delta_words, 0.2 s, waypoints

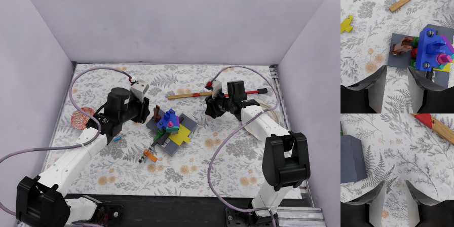R 176 828 445, -54 70 46, 72 10 69, 31. L -108 722 387, 45 59 67, 86 -9 -50, 34. Camera 909, 0 89 46, 100 0 0

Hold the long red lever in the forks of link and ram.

R right 36 down 10 away 13 tipaway 1 ccw 7 tipright 13 close 1 L left 6 up 11 near 6 tipnear 1 ccw 3 tipright 11 open 1
